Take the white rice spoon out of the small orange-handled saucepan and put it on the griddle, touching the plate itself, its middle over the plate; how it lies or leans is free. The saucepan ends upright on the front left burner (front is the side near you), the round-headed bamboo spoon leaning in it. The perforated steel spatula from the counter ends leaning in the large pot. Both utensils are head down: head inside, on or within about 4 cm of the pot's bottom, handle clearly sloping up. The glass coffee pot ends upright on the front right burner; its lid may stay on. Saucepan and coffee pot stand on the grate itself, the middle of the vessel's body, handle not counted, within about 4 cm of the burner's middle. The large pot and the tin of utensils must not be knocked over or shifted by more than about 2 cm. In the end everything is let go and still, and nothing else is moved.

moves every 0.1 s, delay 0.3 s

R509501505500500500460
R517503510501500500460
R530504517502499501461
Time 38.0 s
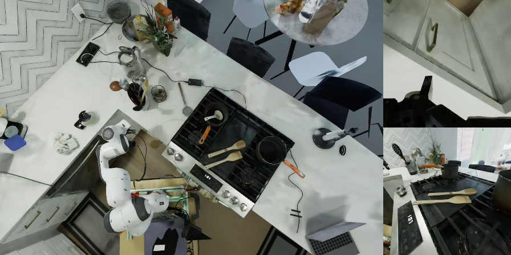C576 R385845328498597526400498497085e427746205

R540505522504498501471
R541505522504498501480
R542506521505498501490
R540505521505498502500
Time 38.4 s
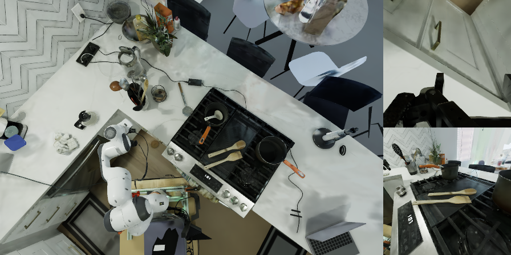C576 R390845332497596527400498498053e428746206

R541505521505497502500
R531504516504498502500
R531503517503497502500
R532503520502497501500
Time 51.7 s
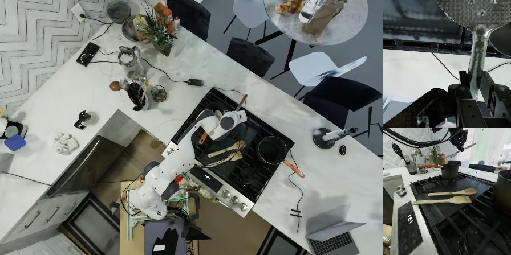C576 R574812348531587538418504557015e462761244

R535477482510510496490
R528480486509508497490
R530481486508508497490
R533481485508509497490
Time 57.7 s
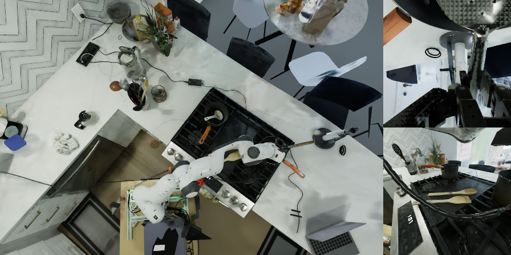C576 R655817296579559515481500598015e494791247

R488534501
R489529501
R490525502
R491522502
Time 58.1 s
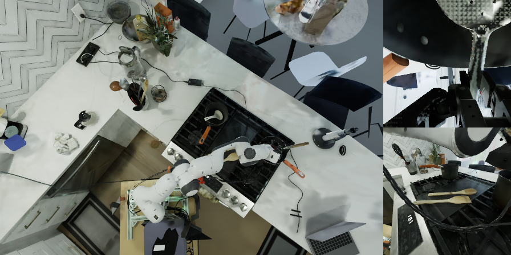C576 R653830295579559515481500598015e493791249

R491521503
R492518503
R492514503
R493512503
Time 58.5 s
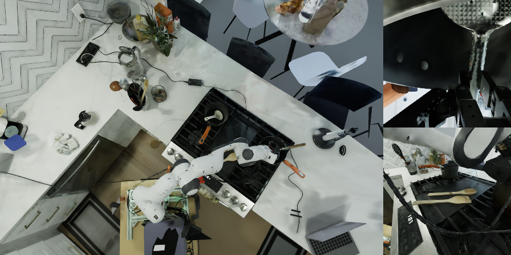C576 R653836295579559515482500598015e493792249

R493512503
R493512504
R493513504
R494511503
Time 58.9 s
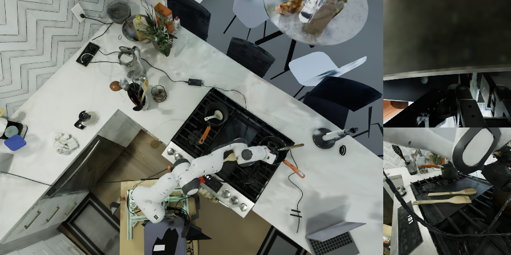C576 R652839295579559515482500598015e493793250

R494508503
R494505503
R494503503
R494503503
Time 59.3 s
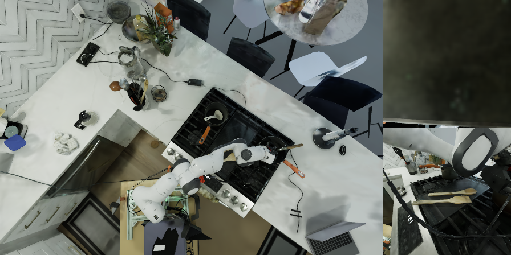C576 R652842295579559515481500598015e494794250

R494503502
R495501501
R495501500
R496500500
